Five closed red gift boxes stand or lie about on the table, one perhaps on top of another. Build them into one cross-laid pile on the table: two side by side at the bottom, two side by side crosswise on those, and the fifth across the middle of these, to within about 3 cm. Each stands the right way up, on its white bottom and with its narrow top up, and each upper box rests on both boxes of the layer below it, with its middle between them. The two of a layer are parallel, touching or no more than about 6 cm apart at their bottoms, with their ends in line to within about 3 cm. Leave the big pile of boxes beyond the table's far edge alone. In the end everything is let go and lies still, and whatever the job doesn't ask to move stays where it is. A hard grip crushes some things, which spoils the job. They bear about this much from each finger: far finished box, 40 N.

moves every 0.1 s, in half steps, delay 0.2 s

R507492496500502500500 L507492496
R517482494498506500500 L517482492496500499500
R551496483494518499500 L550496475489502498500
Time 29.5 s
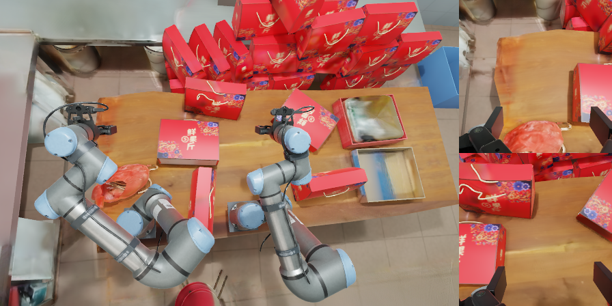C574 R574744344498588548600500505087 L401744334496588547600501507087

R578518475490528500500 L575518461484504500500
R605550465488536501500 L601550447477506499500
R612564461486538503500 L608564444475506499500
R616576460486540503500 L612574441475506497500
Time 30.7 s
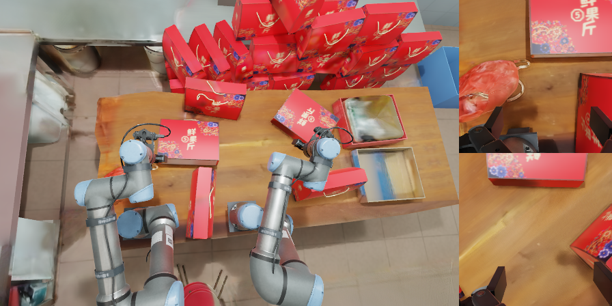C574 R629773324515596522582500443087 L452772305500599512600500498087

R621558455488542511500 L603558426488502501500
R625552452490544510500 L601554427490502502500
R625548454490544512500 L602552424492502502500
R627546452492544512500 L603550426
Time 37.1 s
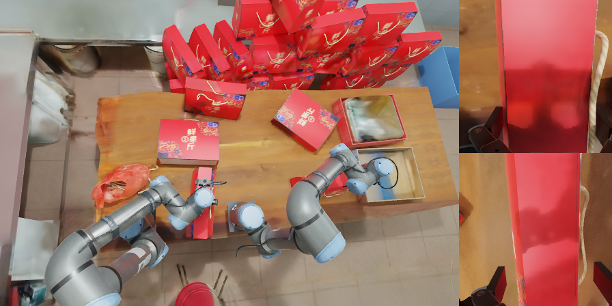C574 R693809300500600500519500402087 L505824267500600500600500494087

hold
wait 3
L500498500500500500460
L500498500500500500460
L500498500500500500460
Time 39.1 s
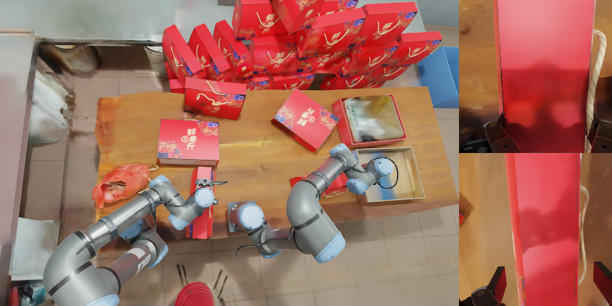C574 R693809300500600500519500402087 L505821267499600500600501494070

L500366520
L500360537
L500366547
L502384573500498500490
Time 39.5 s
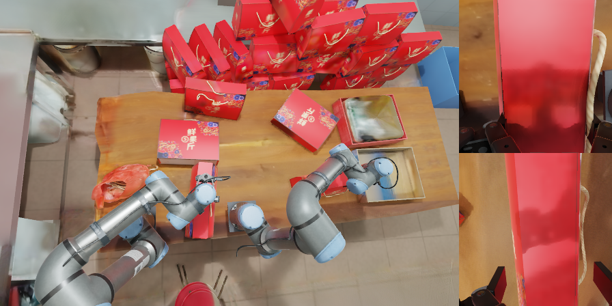C574 R693809300500600500519500402087 L505799269499600500600501494070

L506398593
L512428618
L518446627500498500490
L528472635
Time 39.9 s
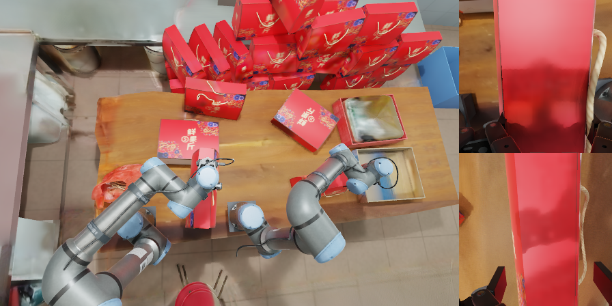C574 R693809300500600500519500402087 L506778283500600500600500495070

L538480635
L553492632500498500490
L567494627
L586502610
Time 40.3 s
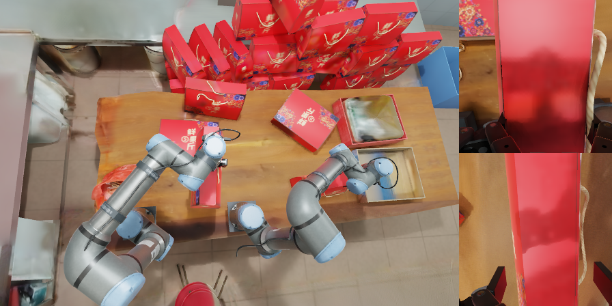C574 R693809300500600500519500402087 L512772307500600500600500496070

L599506599500498500490
L617516575
L626520562500496500490
L627540540
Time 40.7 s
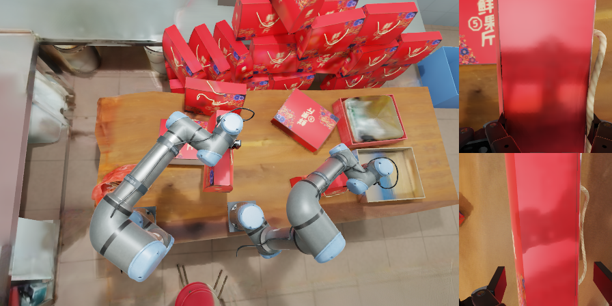C574 R693809300500600500519500402087 L528773327500600500600500497070

L624558532
L602592519
L587608514
L559626506
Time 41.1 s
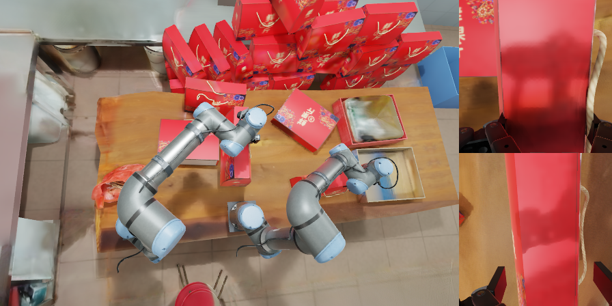C574 R693809300500600500519500402087 L553783336500600500600500499070

L546632502
L524626499
L516612499
L506588499
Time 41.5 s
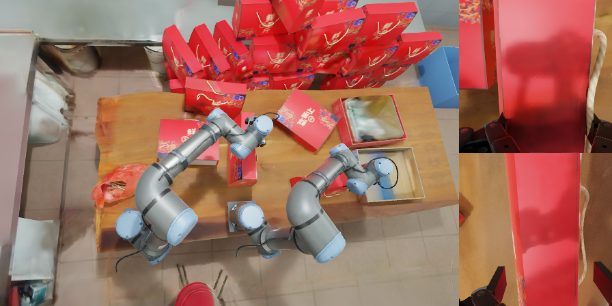C574 R693809300500600500519500402087 L561803337500600500600500499070

L504574499
L502548498
L500534498
L500514498
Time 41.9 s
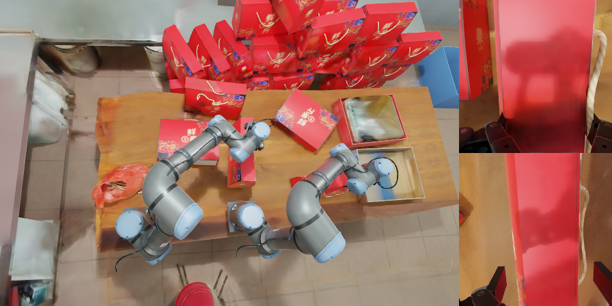C574 R693809300500600500519500402087 L563818337500600500600500499070

L500508498
hold
hold
hold
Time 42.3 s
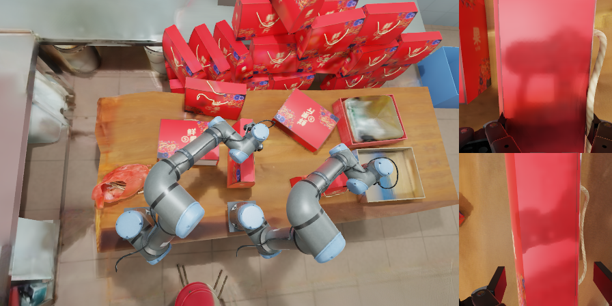C574 R693809300500600500519500402087 L563821337500600500600500499070

L500504498
L500506500
L500508500
L500506500
L500506500
L500506500
L500506500
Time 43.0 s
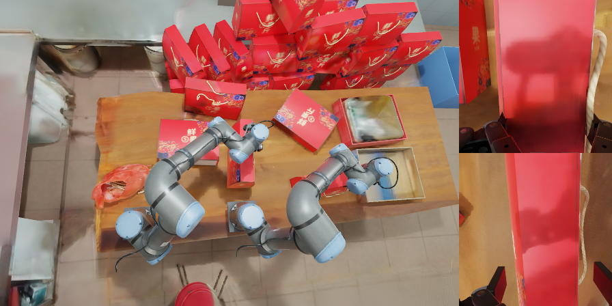C574 R693809300500600500519500402087 L563822336499600500600501499070

L500506500
L500506500
L500506500
L500506500
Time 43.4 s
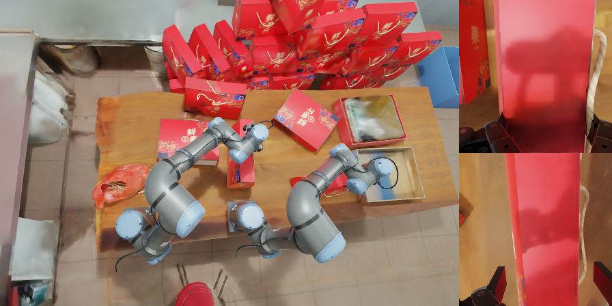C574 R693809300500600500519500402087 L563823336499600500600501499070

L500506500
L500506500
L500506500
L500506500
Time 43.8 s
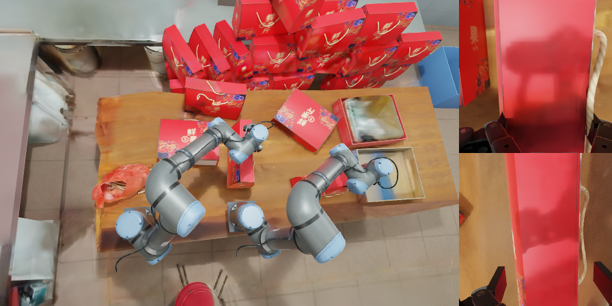C574 R693809300500600500519500402087 L563824336499600500600501499070

L500506500
L500500500
hold
L500498500
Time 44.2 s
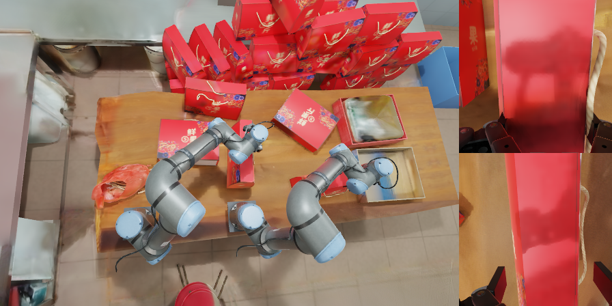C574 R693809300500600500519500402087 L563824336500600500600500499070

hold
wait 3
L500498500500500500518
L500498500500500500518
L500498500500500500518
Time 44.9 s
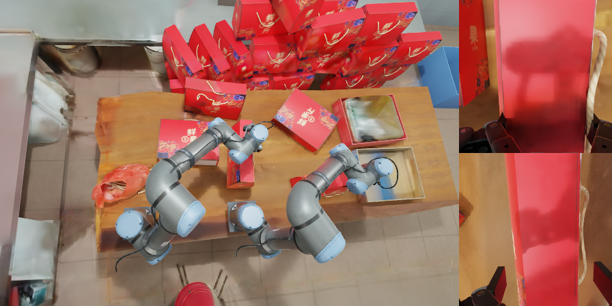C574 R693809300500600500519500402087 L563824336499600500600501499070

L500498500500500500514
hold
hold
L500494500
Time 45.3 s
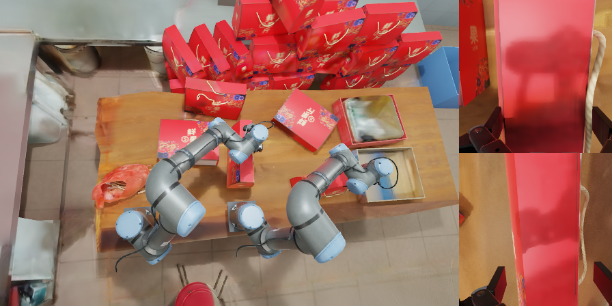C574 R693809300500600500519500402087 L563824336499600500600501499087

L500490500
L500478500
L500470500
L500456500
L500448500
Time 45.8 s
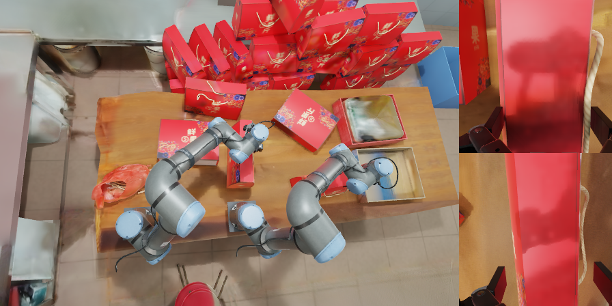C574 R693809300500600500519500402087 L563821336499600499600501499087

L500444500
L500448500
L500460500
L500468500
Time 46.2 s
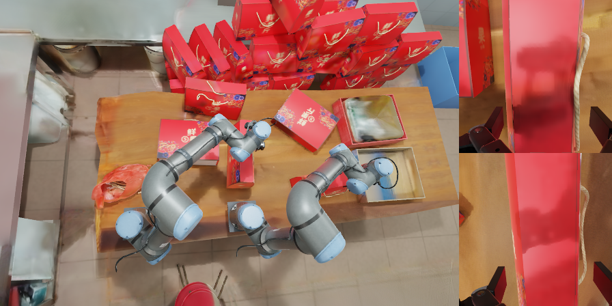C574 R693809300500600500519500402087 L563812336499600499600501499087

L500484500
L500492500
hold
hold
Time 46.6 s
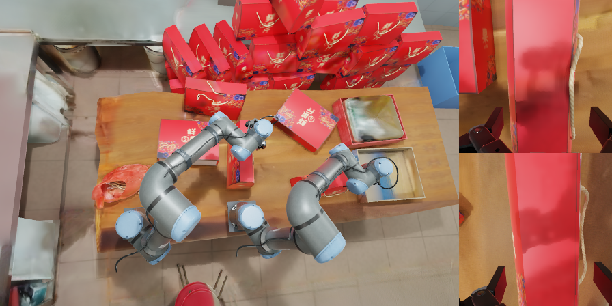C574 R693809300500600500519500402087 L563809336499600500600501499087

L496488501502504500500
L492476500500510500500
L474474502500528500500
L460480503500542500500
L443494502500560500500
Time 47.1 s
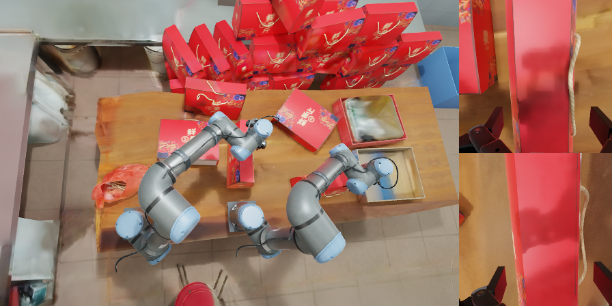C574 R693809300500600500519500402087 L562806336499600500600501494087

L439502501500566500500
L433514502500570500500
L433516502500570500500
L433524502500570500500
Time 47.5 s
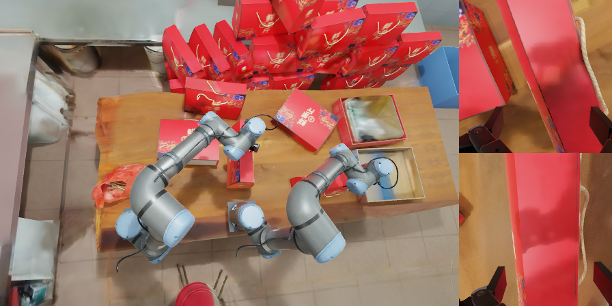C574 R693809300500600500519500402087 L551805336500600500589500454087

L435524502500570500500
L433530502500570500500
L433532502500570500500
L431538501500570500500
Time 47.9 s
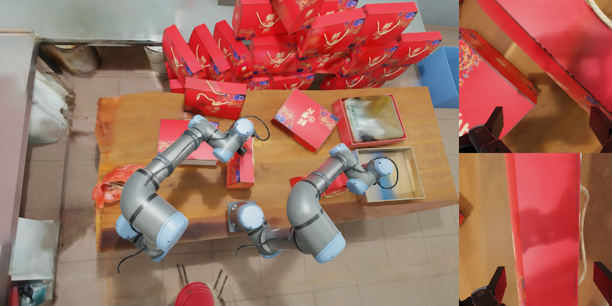C574 R693809300500600500519500402087 L540809337500600500564500423087

L431542501500570500500
L431544501500570500500
L431546501500570500500
L431544501500568500500
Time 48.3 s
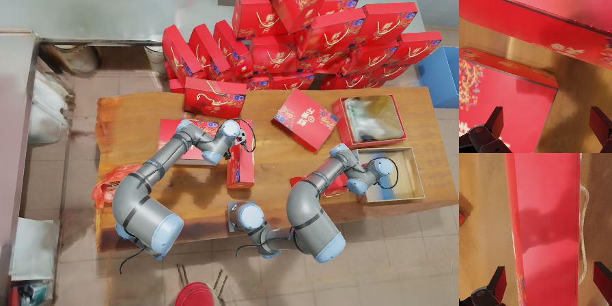C574 R693809300500600500519500402087 L528815337500600501524501403087

L433542500500568500500
L435536502500570500500
L437534502500570500500
L439530501500570500500
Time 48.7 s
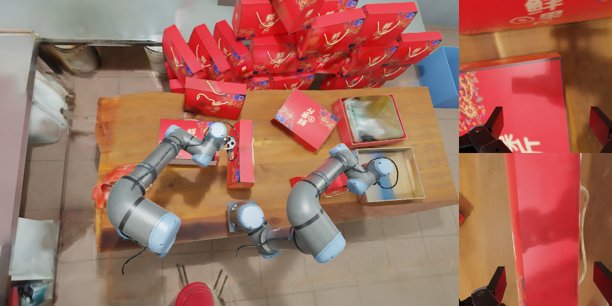C574 R693809300500600500519500402087 L516823337500600501480501402087

L441526501500570500500
L443522500500572500500
L443522500500570502500
L443524500498570502500
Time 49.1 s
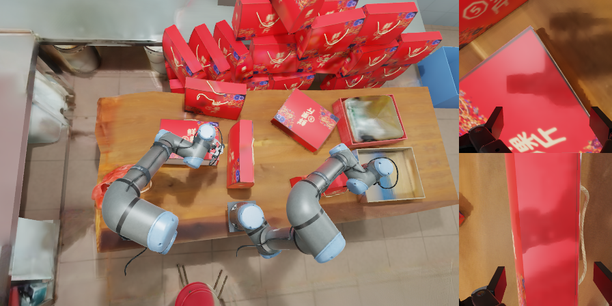C574 R693809300500600500519500402087 L505828337501600501439501420087

L443524500498570502500
L445528500500570500500
L447530499500568500500
L451538500500560500500
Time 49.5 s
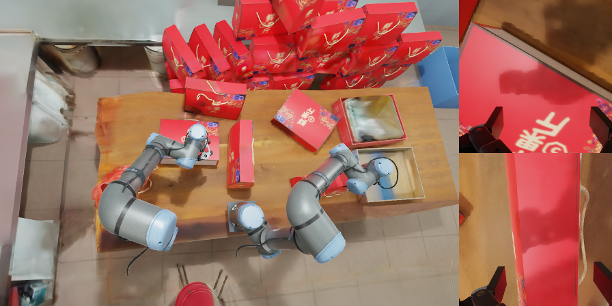C574 R693809300500600500519500402087 L495832337500600500411500455087

L457540501500554500500
L467550499500540500500
L477552499498530500500
L487544499498514500500
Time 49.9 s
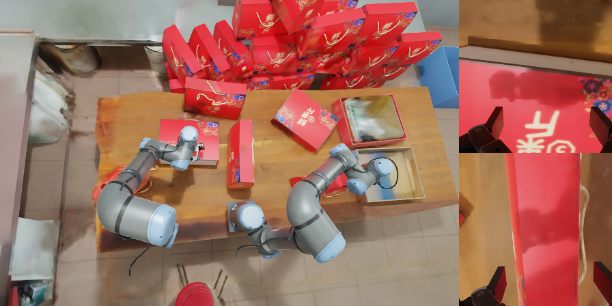C574 R693809300500600500519500402087 L487839338500600501400500491087

L494532499498506500500
L498516498
L498508498
L497502497
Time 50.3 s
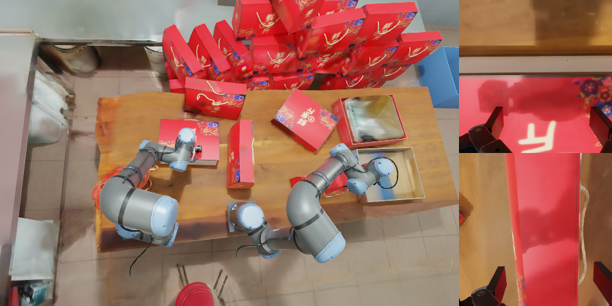C574 R693809300500600500519500402087 L485845338500600501400500501087

L497504497
L500502498
hold
hold
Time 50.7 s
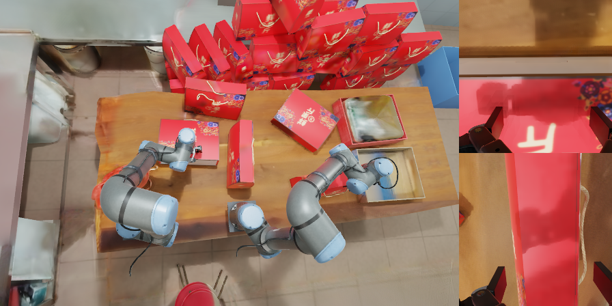C574 R693809300500600500519500402087 L485846337500600500400500501087

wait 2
L500502500
L500504498
L500506498
L499506496
L499506496
L499506494
L499506496
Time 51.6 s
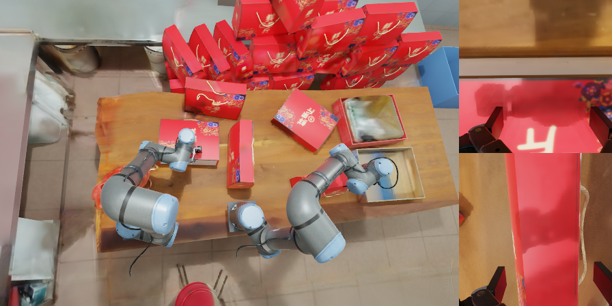C574 R693809300500600500519500402087 L485847337500600500400500501087

L499506496
L499504496
L499506496
L502506498
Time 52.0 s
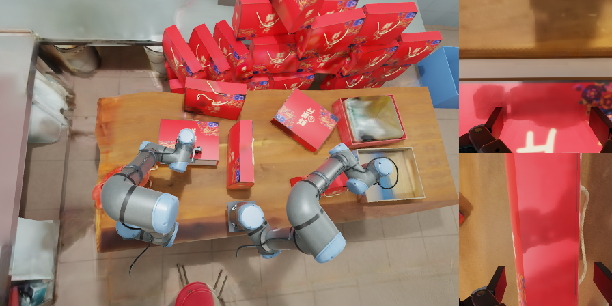C574 R693809300500600500519500402087 L484848337500600500400500501087

L502506498
L500506498
L500506498
L500508498
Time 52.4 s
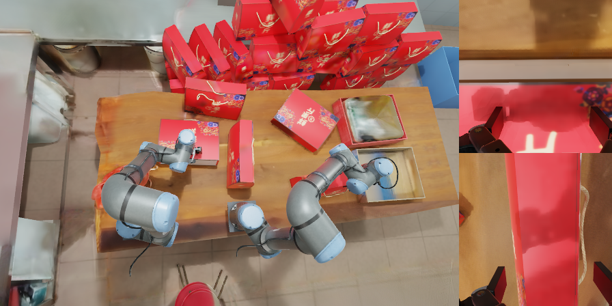C574 R693809300500600500519500402087 L484848337500600500400500501087

L500506498
L500506498
L500506498
L500508498
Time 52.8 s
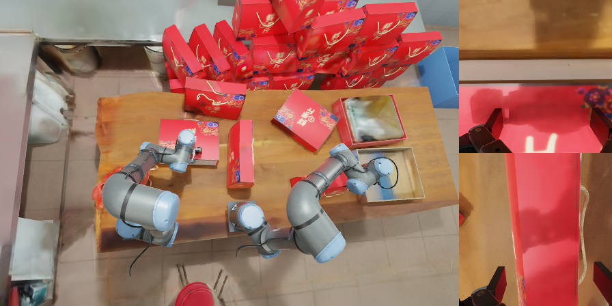C574 R693809300500600500519500402087 L484849337500600500400500501087

L500508498
L500500500
L500500500
L500498500
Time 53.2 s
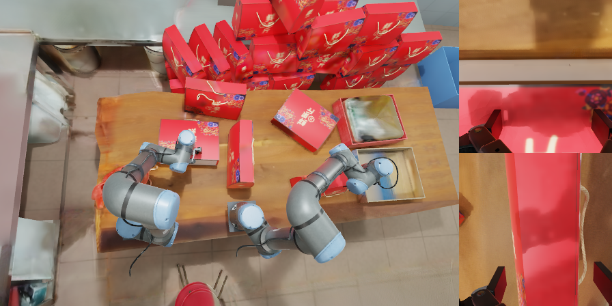C574 R693809300500600500519500402087 L485850337500600500400500501088

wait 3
L500502500
hold
L500504500
hold
L500504498
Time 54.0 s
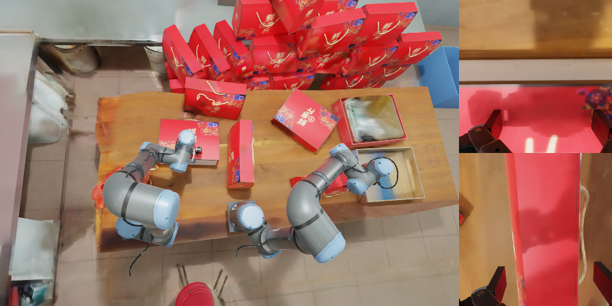C574 R693809300500600500519500402087 L485850337500600500400500501088

L501502494
L500502490
L499502486
L498500482
L499500478500500500500
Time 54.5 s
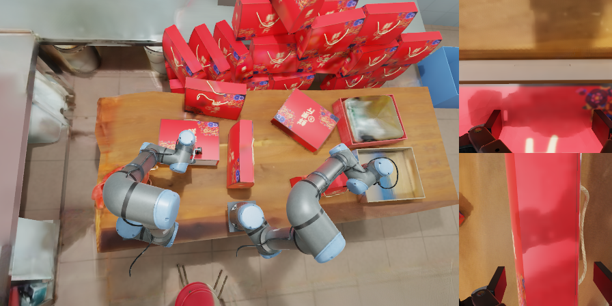C574 R693809300500600500519500402087 L485850337500600500400500501088

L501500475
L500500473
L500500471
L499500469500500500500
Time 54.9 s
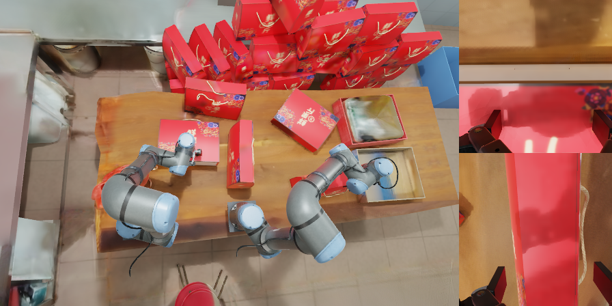C574 R693809300500600500519500402087 L485850334500600501400500501088

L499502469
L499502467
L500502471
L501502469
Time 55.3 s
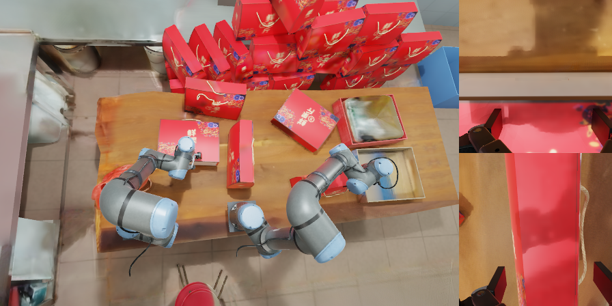C574 R693809300500600500519500402087 L484850330500600502400500501088

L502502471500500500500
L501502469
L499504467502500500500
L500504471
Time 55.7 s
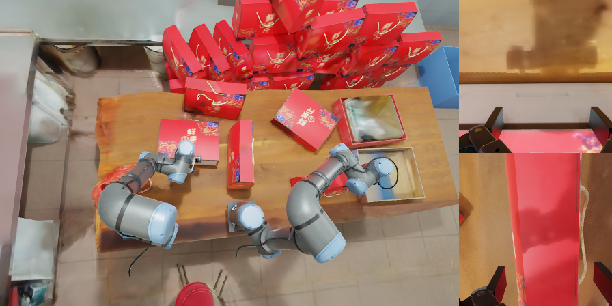C574 R693809300500600500519500402087 L485850325500600501400500500087

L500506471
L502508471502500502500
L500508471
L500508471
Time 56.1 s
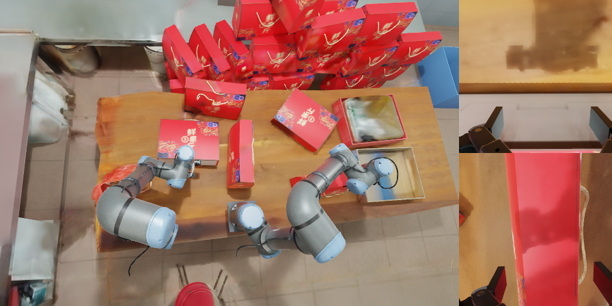C574 R693809300500600500519500402087 L484851319500600502400500500087

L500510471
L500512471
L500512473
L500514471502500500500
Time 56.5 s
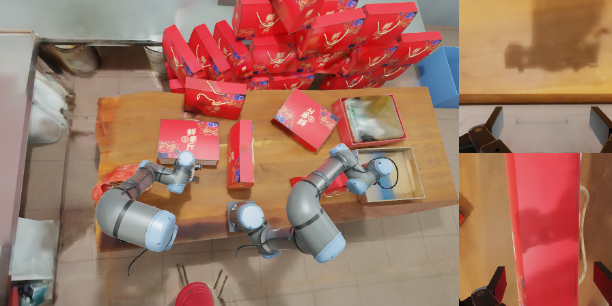C574 R693809300500600500519500402087 L484853314500600503400500500087

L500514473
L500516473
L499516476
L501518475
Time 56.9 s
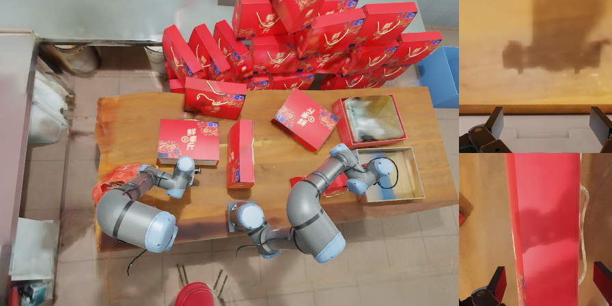C574 R693809300500600500519500402087 L485855310500600504400500500087

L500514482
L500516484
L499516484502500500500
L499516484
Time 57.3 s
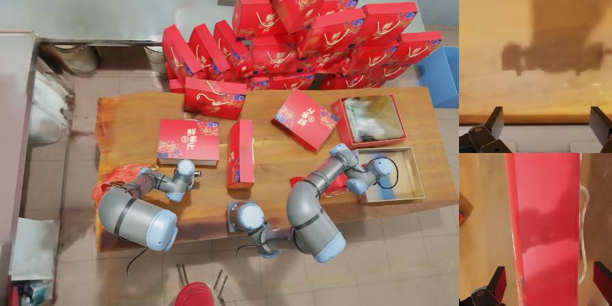C574 R693809300500600500519500402087 L485857306500600504400500500087

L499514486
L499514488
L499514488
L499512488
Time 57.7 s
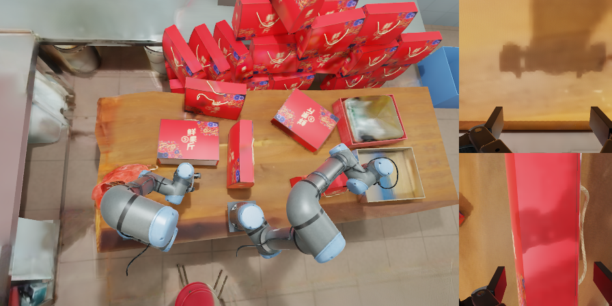C574 R693809300500600500519500402087 L485860304500600505400500500087

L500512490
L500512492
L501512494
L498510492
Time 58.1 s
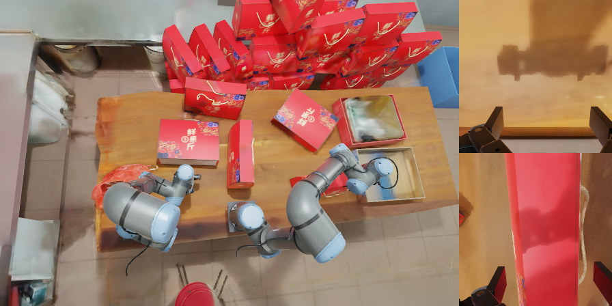C574 R693809300500600500519500402087 L485862303500600505400500500087

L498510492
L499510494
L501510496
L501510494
